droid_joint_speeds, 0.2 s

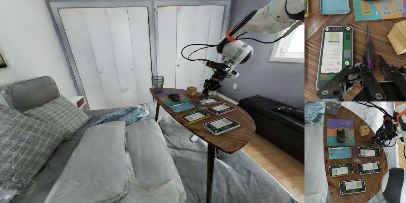R joints -14 28 -9 -95 44 104 55, 627 -82 33, 3 65 -76, 100 -8 -3, 26. Camera 38 468 327, 87 -26 -42, -31 -95 -5

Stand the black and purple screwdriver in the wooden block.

[0.00, 0.00, 0.00, 0.01, -0.01, -0.01, 0.01, 0.71]
